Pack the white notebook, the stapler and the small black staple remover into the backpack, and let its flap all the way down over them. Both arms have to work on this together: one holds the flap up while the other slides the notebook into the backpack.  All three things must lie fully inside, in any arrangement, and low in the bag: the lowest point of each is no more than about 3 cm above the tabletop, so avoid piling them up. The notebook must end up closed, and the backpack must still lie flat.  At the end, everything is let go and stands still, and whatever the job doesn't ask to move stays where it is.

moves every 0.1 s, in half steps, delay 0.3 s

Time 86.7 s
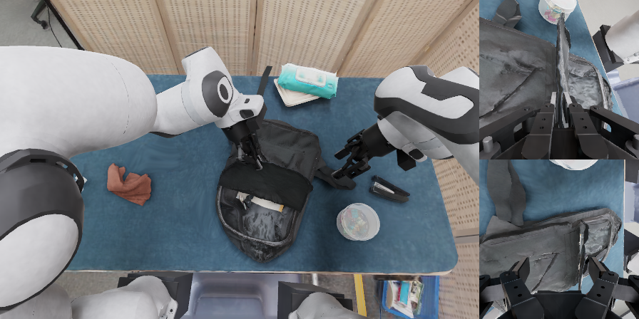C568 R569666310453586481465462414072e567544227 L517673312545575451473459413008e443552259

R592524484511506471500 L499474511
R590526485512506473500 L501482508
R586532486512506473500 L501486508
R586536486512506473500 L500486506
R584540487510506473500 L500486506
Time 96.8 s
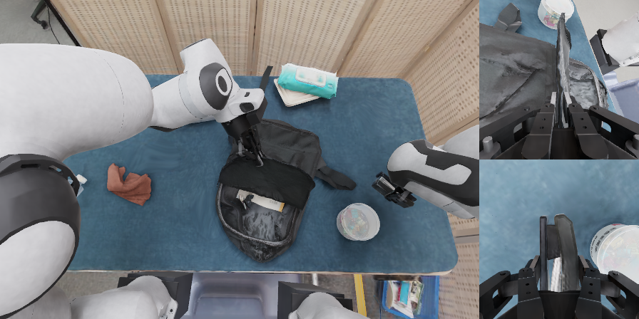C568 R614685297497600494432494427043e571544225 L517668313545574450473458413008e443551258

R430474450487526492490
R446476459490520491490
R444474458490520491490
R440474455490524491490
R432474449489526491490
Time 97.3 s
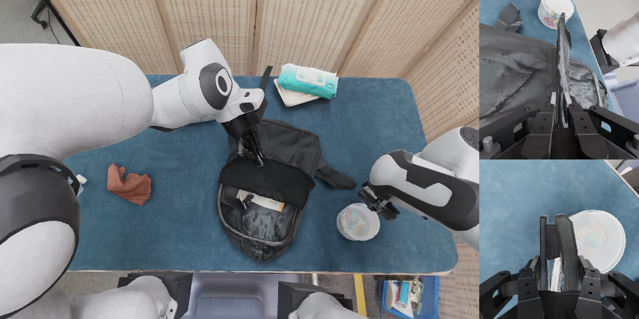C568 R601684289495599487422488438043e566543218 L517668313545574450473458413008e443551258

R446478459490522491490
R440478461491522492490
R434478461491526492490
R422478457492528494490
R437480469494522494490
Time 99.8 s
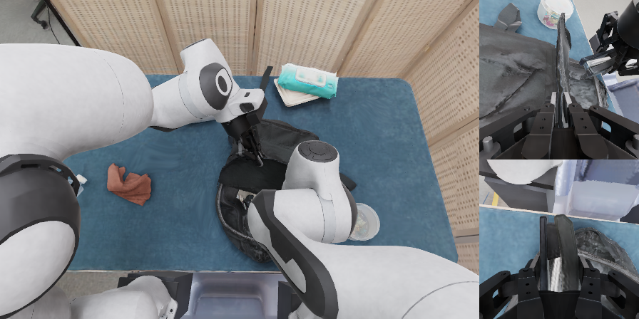C568 R534684266499594465401495490043e554543204 L517668313545574450473458413008e443551258

R448566526494508496490
R460574524492506496490
R473564526494504496490
R483550531496504495490
R492534545504502494490
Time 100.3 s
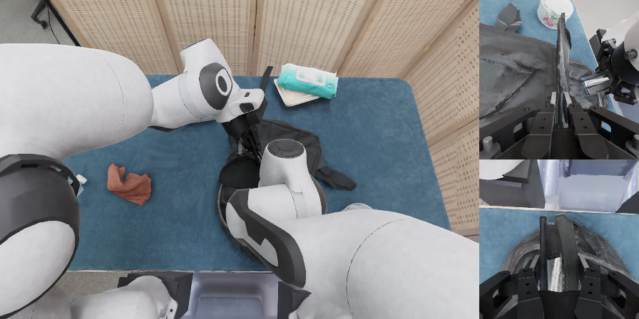C568 R523691267500592461400498496043e552543218 L517668313545574450473458413008e443551258

R502522556511502494490
R508514563515502495490
R512512561517502494490
R510510554515502495490
R509512546519502494490
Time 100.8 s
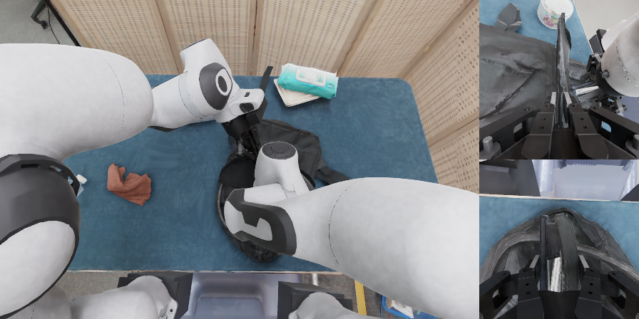C568 R521699270499592462400497497043e552545231 L517668313545574450473458413008e443551258

R508516537521502495490
R510518535525502494490
R510514524519502494490
R507514521526502496490
R505514521534502495490
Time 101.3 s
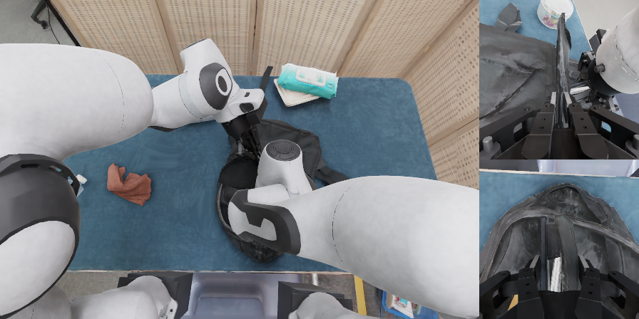C568 R522700277498596472400497497043e552545231 L517668313545574450473458413008e443551258

R504512520537500496490
R499506511526500496490
R496500506514500497490
R494496506508502497490
R492494507
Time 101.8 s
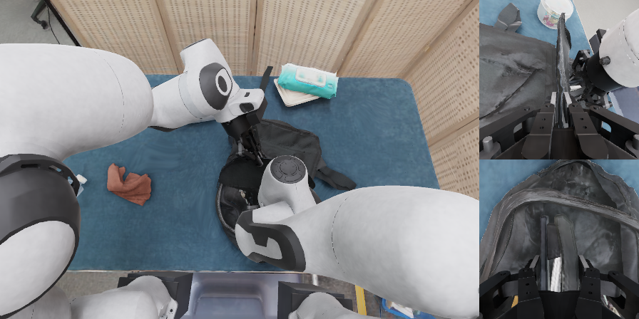C568 R525703281499599489400498497043e552545231 L517668313545574450473458413008e443551258

R492494507
R494494506
R494494506
R496496506
R497496505
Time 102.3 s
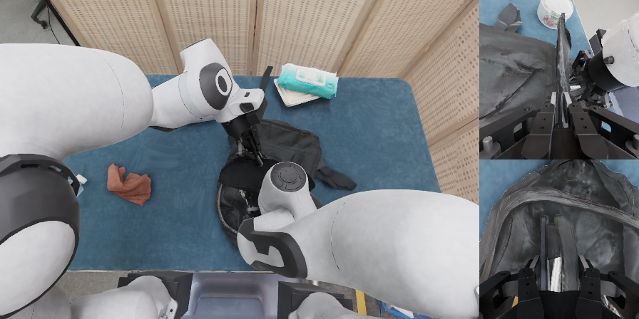C568 R525703281499600492400499497043e552545231 L517668313545574450473458413008e443551258

R501496504
R503496503
R503498503
hold
hold
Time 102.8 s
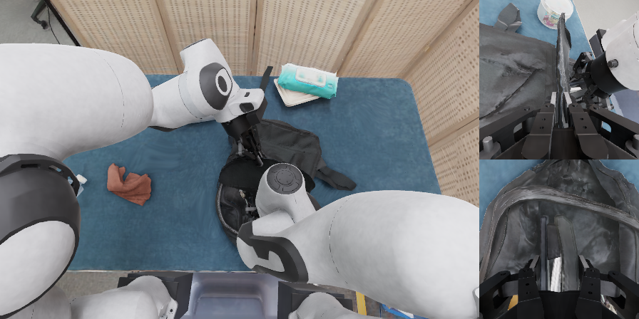C568 R524703281500600494400499498043e552545231 L517668313545574450473458413008e443551258

hold
hold
R501500497497498499517 L499512496501500502540
R501500497497498499517 L498524494503502501540
R501474489491492503517 L499530490503502501540
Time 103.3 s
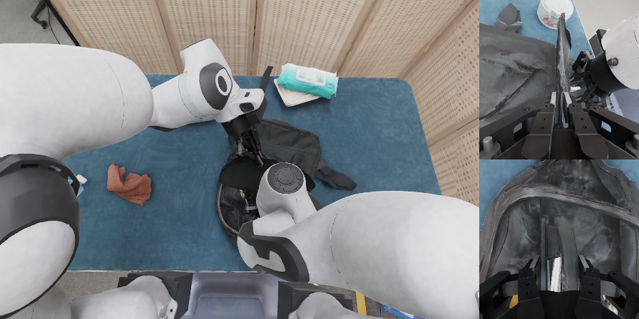C568 R524703282500600494400499498043e552545230 L517668313545574450473458413008e443551258

R500448481482484510512 L499536490504502501533
R502420476475478515500 L501534489504502501521
R502402474475472519500 L499530492504502501509
R498412482480478517500 L500524494
R520430483487480517500 L501520496
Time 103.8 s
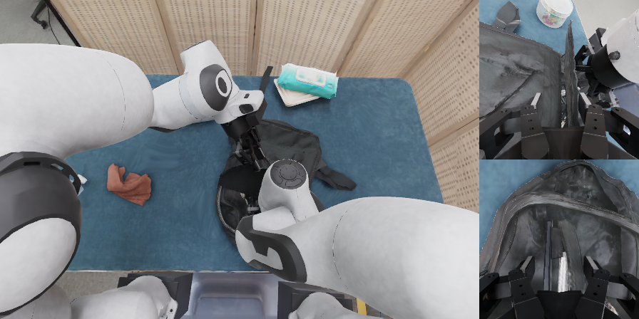C568 R525700280499599488400498494060e552544226 L517669313545574449473458414047e443552258

R540446480489482516500 L501518497
R554460478489482516500 L501518497
R568468477491484516500 L501516496
R581470477494484515500 L501512496
R590470478496482512500 L499506498
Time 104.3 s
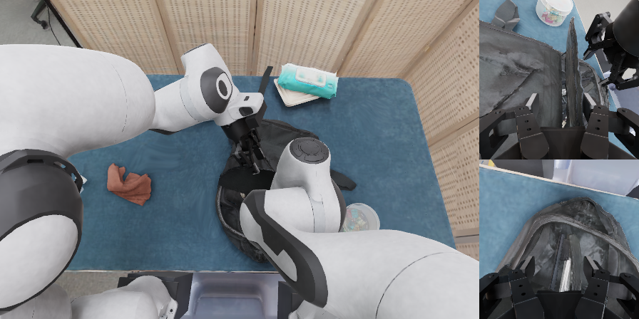C568 R531685276496597477402492482060e555543208 L517671312545574450472458414052e443552259

R572478482497484509500
R571476485498484507500 L500496500503500501500
R576476487498484507500 L499496498506502500500
R587472488498482507500 L501494496508504499500
R569480492500486506500 L499494492506504500500
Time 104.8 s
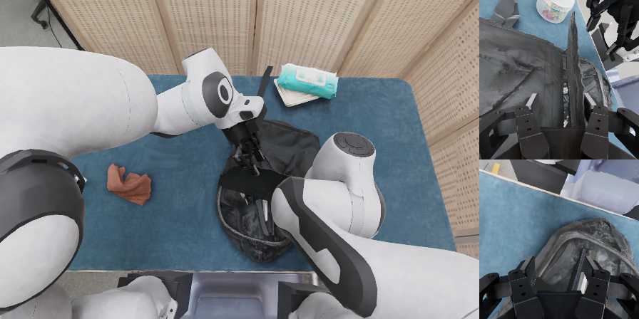C568 R544680274492596473404485475060e557543198 L517673312544575450472459413052e443552259

R570478500503484508500 L497490484515506499500
R573476505502482506500 L493486479522510501500
R584474510504480505500 L490480472530512501500
R564478508502484506500 L489478474524508502500
R564474521504484507500 L489476468525506504500
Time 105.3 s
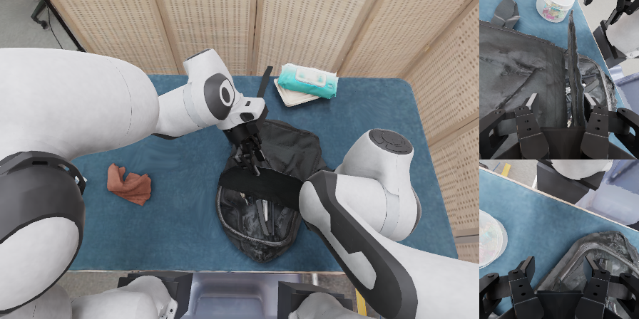C568 R558675273492596473407483467060e557544193 L517674312544576453469463412052e443552258

R569472530506482506500 L489476466527504504500
R580468538508480504500 L491478461530502502500
R565474531504484505500 L492480465523500501500
R566476535506484504500 L490480457523494505500
R572478537506482504500 L489482453525490506500
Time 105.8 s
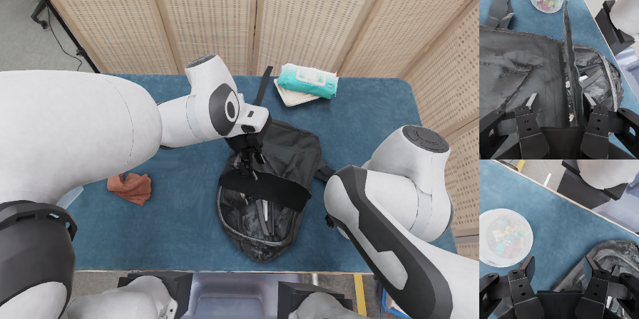C568 R571671275494597476410484458060e557545191 L516673308539584462462477410052e446548248

R582476542506480504500 L489482449528488509500
R567484537504484505500 L489484455523490507500
R573486541504482505500 L488486451524488509500
R576488544503480503500 L487488449527486510500
R587488551505478503500 L486492446529484511500
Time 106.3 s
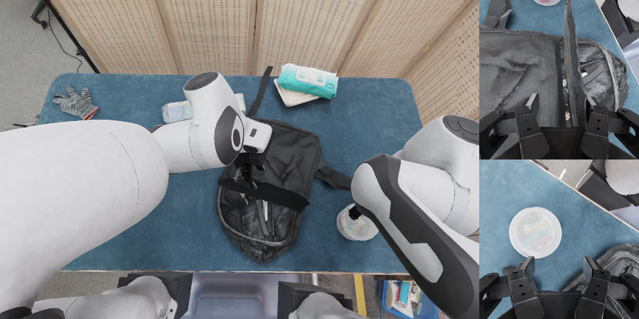C568 R583665281496598483414487450060e558545191 L516672302536590475463489408052e449544234

R572494545503482503500 L489492453523486511500
R551504533501488504500 L487498441528484516500
R531512523497492503500 L486504433535482518500
R518516517497492503500 L488518420543480521500
R516516516496494501500 L485528410546482525500
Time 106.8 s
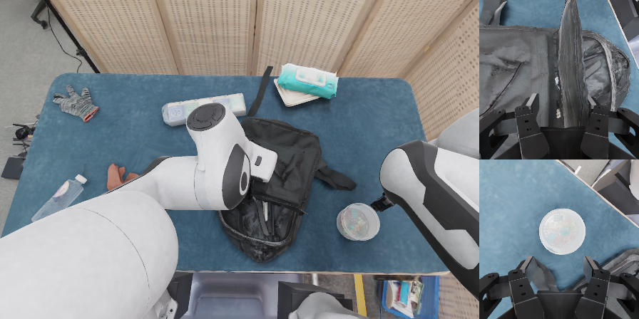C568 R594660286496599488419490443060e559544193 L515672294530595490465501406052e451544216

R513514515496494501500 L483534417544484525500
R514514516496494501500 L481538430542486524500
R513514513496494501500 L479540450535488524500
R510514509 L479542463533488523500e540550406
R504510505 L478544480528488520500
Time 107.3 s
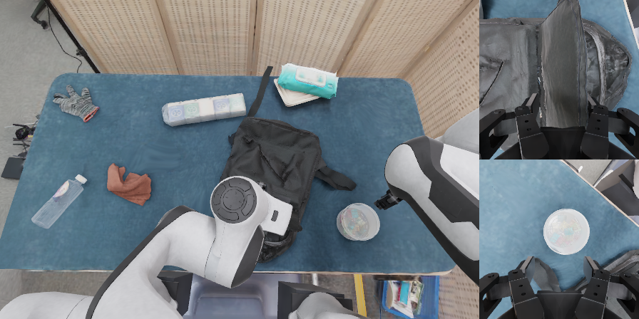C568 R596660287496599488420490442060e560544195 L516678279516598515468520407052e452547198

R499504503 L480542492525490517500
R496498501 L480542498522490514500
R496496499 L482542502519490513500e553546451
R495494497 L479532494516490509500e531542447
R494494496 L479520488513490506500
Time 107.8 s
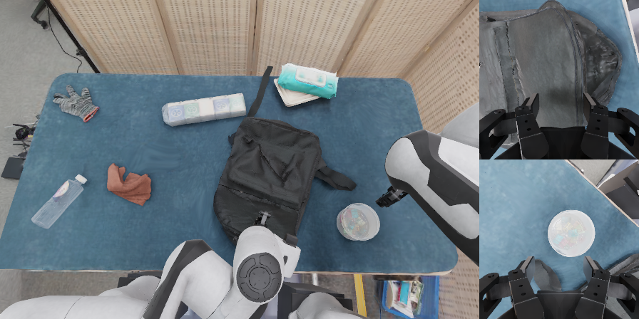C568 R598663289496599485421488440060e561543201 L515687269505595532465531412052e458553185

R494496496 L482496483508488504500
R494496496 L478478480503488501500
R494496496 L477454493491486505500
R494496496 L480438509483484506500e444522441
R494496496 L484432522481486506500e461522454
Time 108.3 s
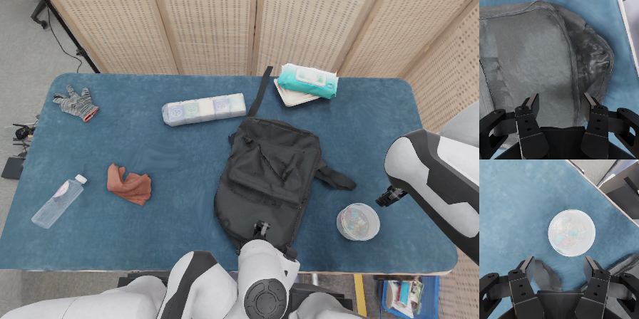C568 R598663289497599485421488440060e561543201 L514692265500593537462534414052e461557180

R494498496 L491448524487490506500
R494500494 L498458524487492506500
R494502494 L499470522486494509500
R496502493 L497474522484494508500
R497502497 L496476527485494507500
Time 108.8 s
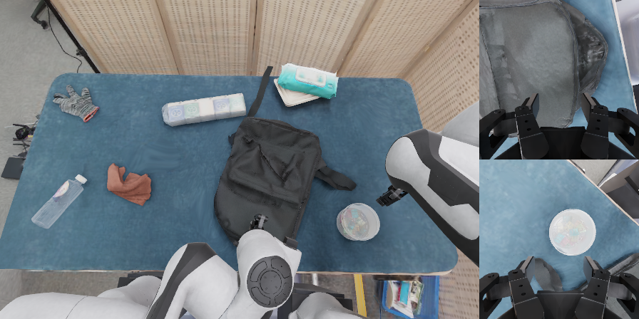C568 R598662290497599486421489440060e561543200 L511684266496596528466525409052e453558175

L496478527485494507500
L497482522487494506500
L499484517487494504500e526502508
L501484515485494505500
L500486513487494504500
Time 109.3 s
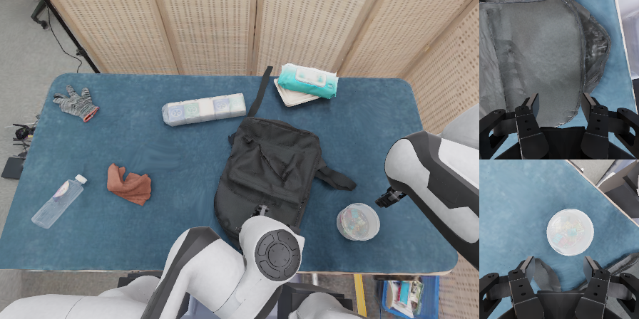C568 R597662289496599486421488440060e560543199 L511680270493597522466518408052e455558176

L499488509489494504500
L499492504492494503500
L500494500492496503500
L499496498494496502500
L499496498494496502500
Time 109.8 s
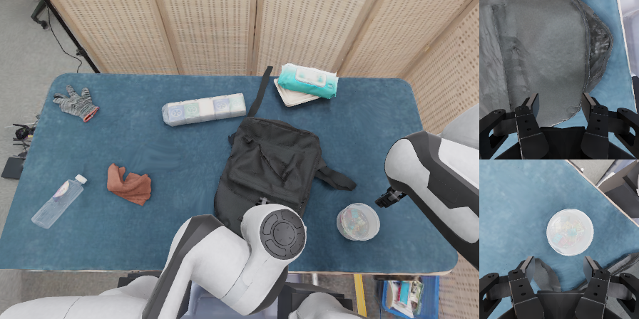C568 R597662289496599486421488440060e560543199 L511678273491598517467513407052e458557178

L499496503494496502500
L499496503
L499498503
hold
hold
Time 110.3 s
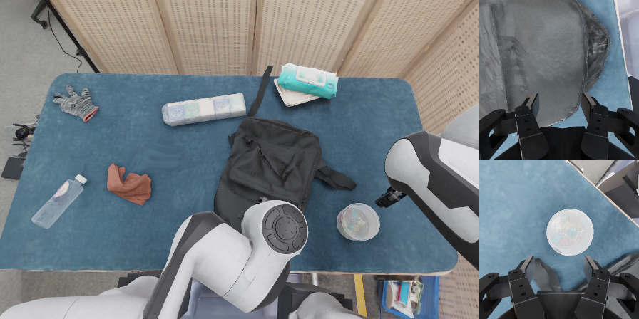C568 R597662289496599486421488440060e560543199 L511677273490598514468510406052e459557178

hold
hold
hold
hold
hold
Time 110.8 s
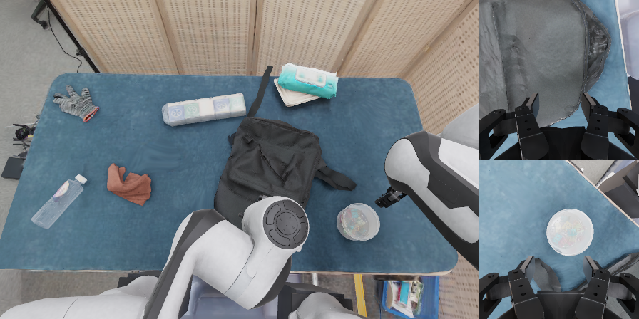C568 R597662289496599486421488440060e560543199 L511677273490599513469510405052e459557179

hold
hold
hold
hold
hold
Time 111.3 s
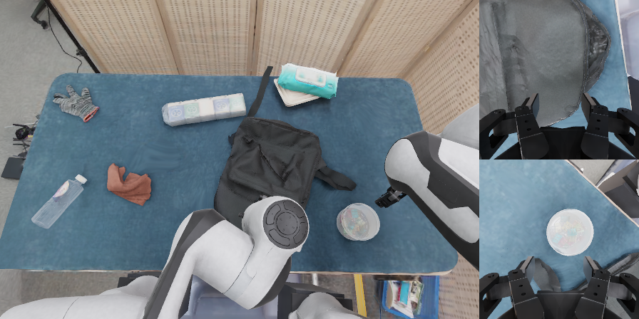C568 R597662289496599486421488440060e560543199 L511677273490599513469510405052e459557179

hold
hold
hold
hold
hold
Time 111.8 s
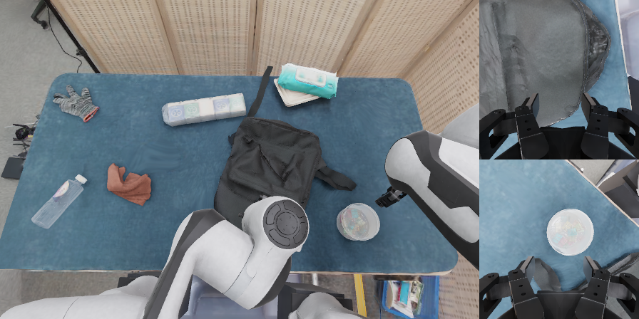C568 R598662289496599486421488440060e560543199 L511677273490599513469510405052e459557179

done
